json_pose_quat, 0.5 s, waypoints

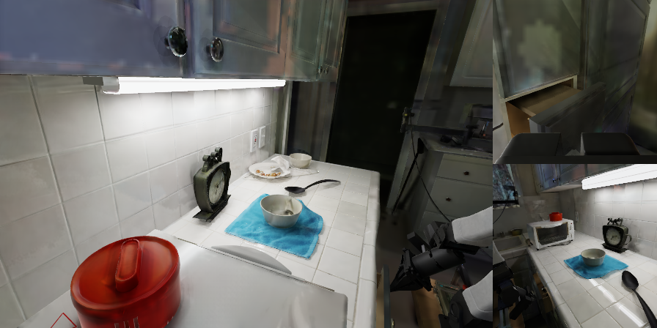R 141 -122 106, 61 -2 -80, -80 -3 -61, 0. Camera 275 560 679, 44 -83 -34, -88 -48 3
{"arm": {"position": [0.141, -0.122, 0.106], "rotation": [0.214, -0.677, 0.662, -0.238], "gripper": 0.000}}

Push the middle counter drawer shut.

{"arm": {"position": [0.200, -0.112, 0.102], "rotation": [0.322, -0.646, 0.621, -0.306]}}
